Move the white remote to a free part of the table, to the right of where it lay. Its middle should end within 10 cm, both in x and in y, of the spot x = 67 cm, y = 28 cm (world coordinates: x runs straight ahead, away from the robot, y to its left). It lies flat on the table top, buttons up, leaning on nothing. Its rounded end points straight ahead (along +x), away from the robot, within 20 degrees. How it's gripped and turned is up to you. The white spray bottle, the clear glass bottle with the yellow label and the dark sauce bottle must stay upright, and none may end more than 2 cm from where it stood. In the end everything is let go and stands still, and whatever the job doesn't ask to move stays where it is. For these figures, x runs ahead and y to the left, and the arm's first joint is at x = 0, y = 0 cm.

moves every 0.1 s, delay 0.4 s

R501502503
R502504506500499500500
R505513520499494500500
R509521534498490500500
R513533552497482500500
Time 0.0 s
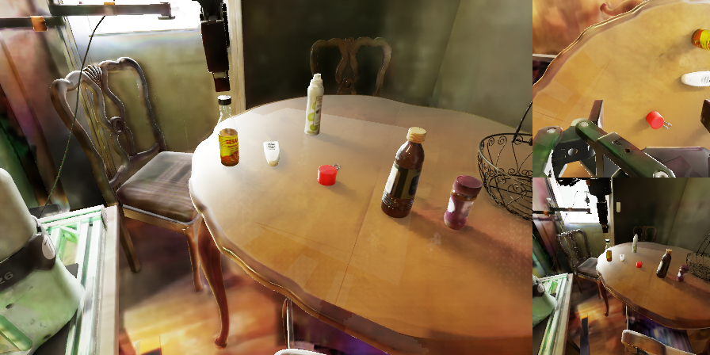C534 R483536372502596528487472595089e376453302

R517542566496477500500
R522546574496472501500
R525549578495468501500
R528550579495466501500
R530550579494464500500
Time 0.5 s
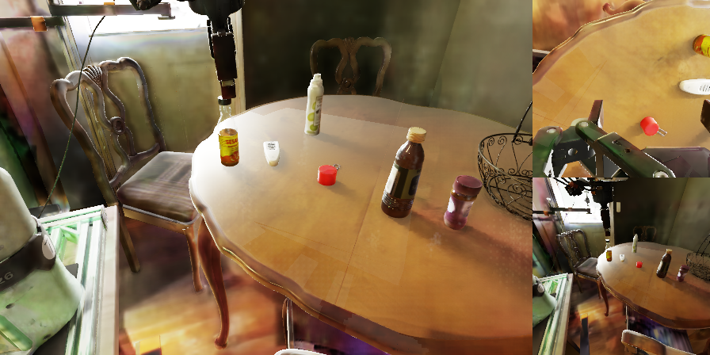C534 R484543380500597525478475594089e384449305

R532549578494463499500
R533547577494461497500
R534546577494461496500
R534545577495461496500
R533544578495462495500
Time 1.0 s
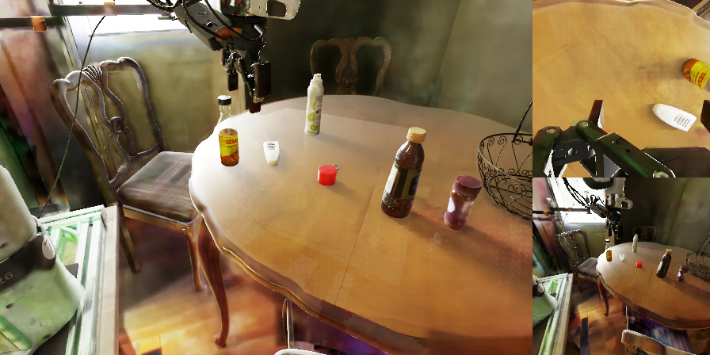C534 R490561406492598516440483578089e415444325

R533544580496462495500
R530544580497464495500
R526545581497465495500
R520544576497469495500
R515542572498472496500
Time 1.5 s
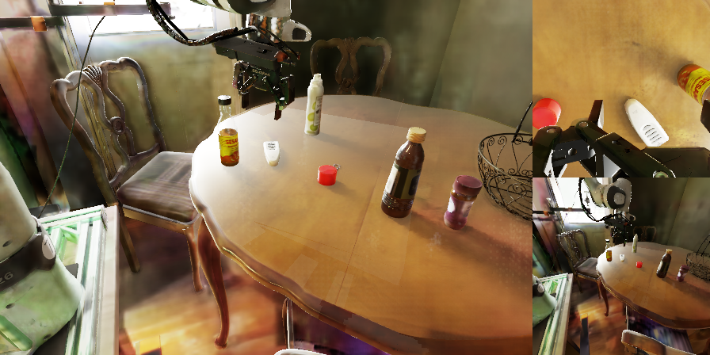C534 R498577431493600505410491543089e438452347

R509537561498477496500
R506531553498481497500
R505522540498486497500
R505515531498490498500
R506508521499493498500
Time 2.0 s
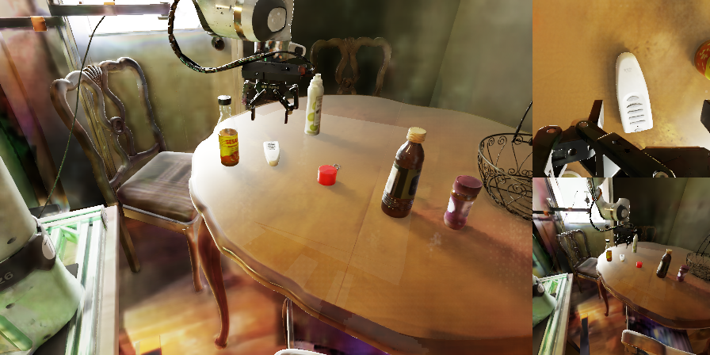C534 R502592454497600502401497511089e451467363

R507503513499495499500
R507499508499496499500
R506497505498497499500
R505497504498497499500
R505497504499497499500
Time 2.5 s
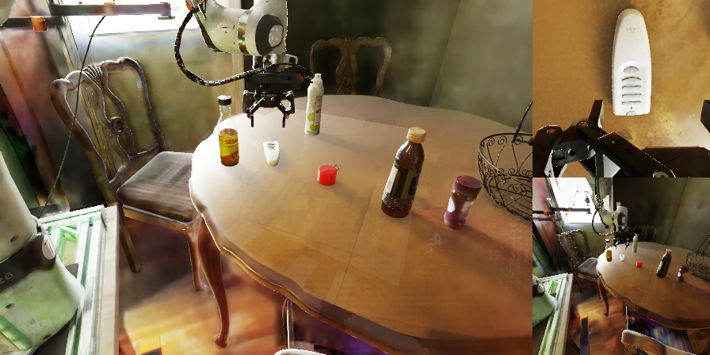C534 R501601466499600501400499498089e454477372

R504498504
R502499502
hold
hold
hold
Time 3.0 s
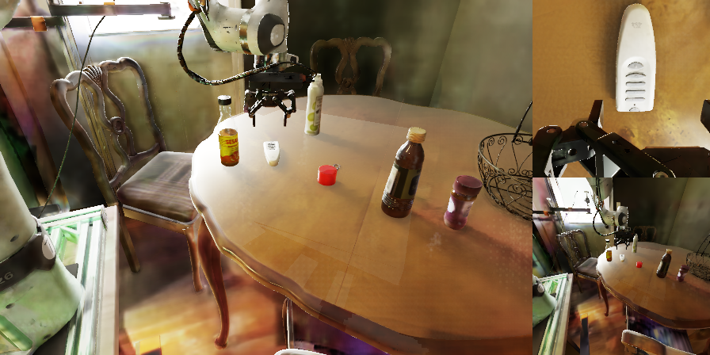C534 R502600468499600500400499495089e455479373

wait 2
R501503501
R501507503
R502519506
R503530509500499499500
R504538510
R505542510
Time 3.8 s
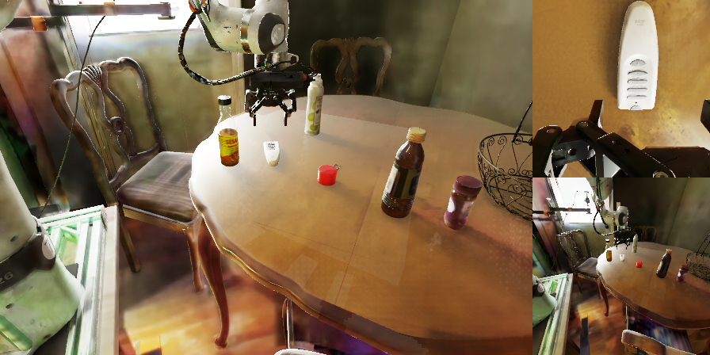C534 R502601468499600500400499494089e455480374

R506539510
R506534508
R506525507
R506517507
R506510506
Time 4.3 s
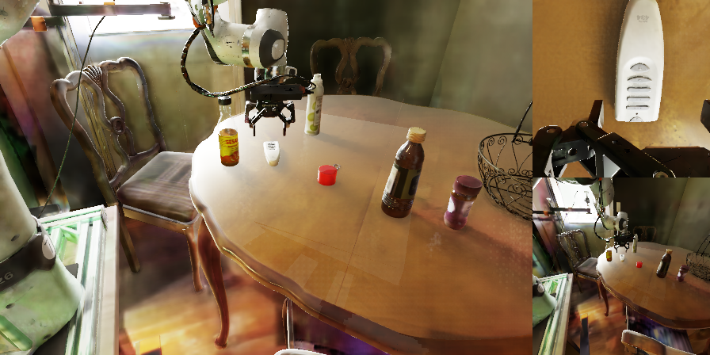C534 R502613469499600498400498493089e457486377

R505505506
R505502505
R504501505
R504501504
R503501503
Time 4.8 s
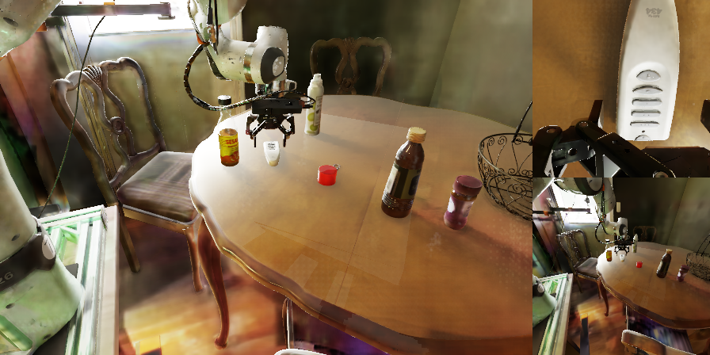C534 R502620470498600498400498492089e458492380

R502502501
hold
hold
hold
hold
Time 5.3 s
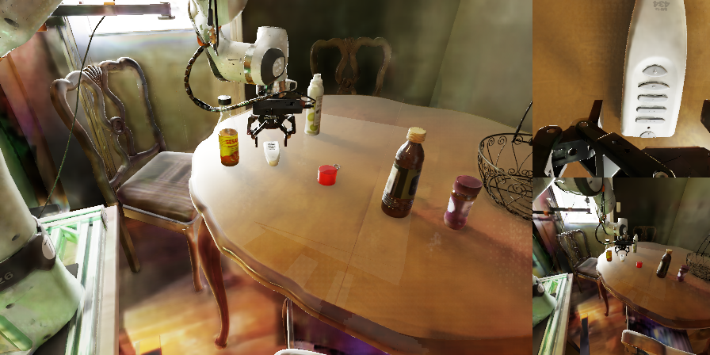C534 R503620471500600500400500492089e458492380

hold
R499499500500500501460
R499499500500500501460
R499499500500500501460
R499498500500500501460
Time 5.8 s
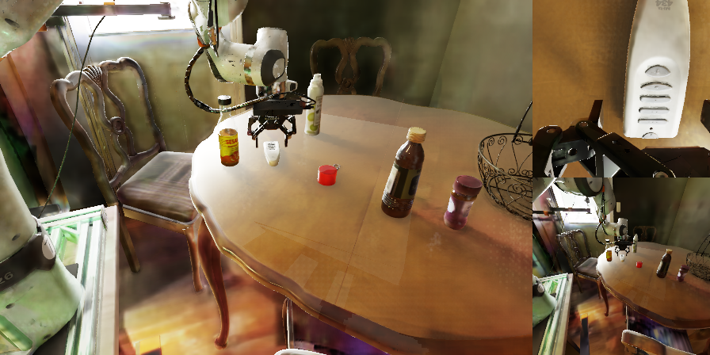C534 R504620471500600500400500493089e458493380

R499498500500500501460
R499498500500500501460
R499498500500500501460
R499498500500500501460
R499496498500499501460
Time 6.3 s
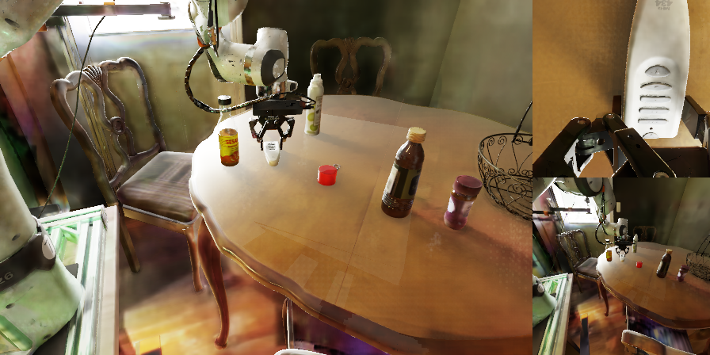C534 R504620471500600500400500493054e458493380

R500494497
R502487493500490501490
R505481489500482501490
R507474485499470501490
R507470480499462500490
R506470477499456500490
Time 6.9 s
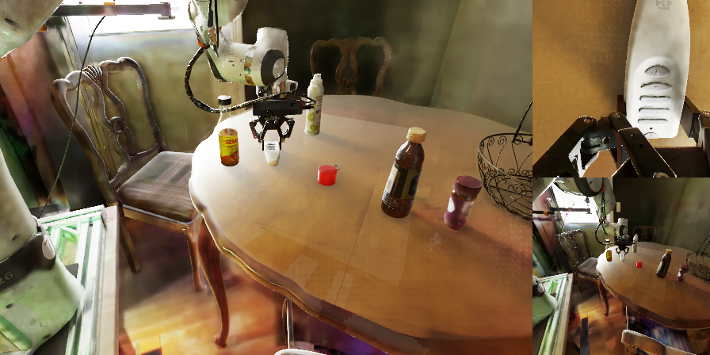C534 R504620471500600500400500493050e458492380

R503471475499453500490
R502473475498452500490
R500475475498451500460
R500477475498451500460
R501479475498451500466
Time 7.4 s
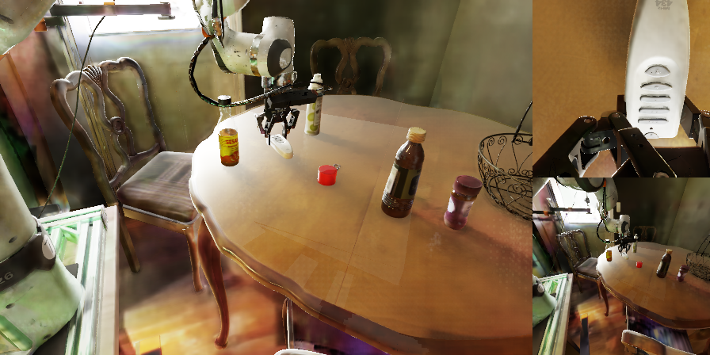C534 R508612469500600501412501452047e461488375

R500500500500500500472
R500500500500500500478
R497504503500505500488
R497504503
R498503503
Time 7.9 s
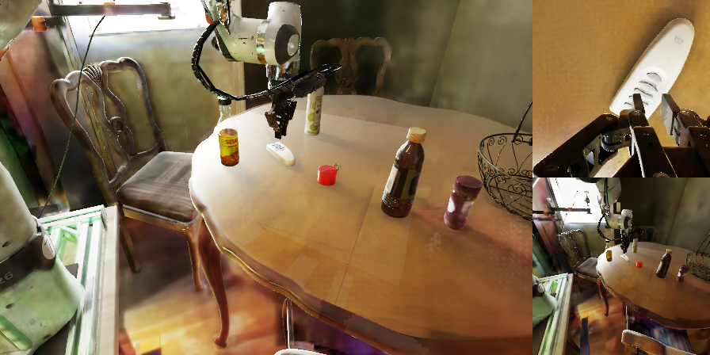C534 R511604464500600501447501415013e463484369

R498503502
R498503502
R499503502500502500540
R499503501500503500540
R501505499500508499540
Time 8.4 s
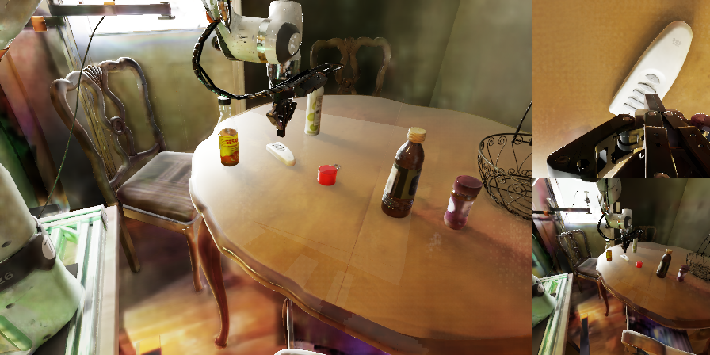C534 R511605464500600501443500418001e464483369

R502506498500514499540
R502507497500519499540
R500508497500522500540
R499508497500524500540
R499508498500525500540
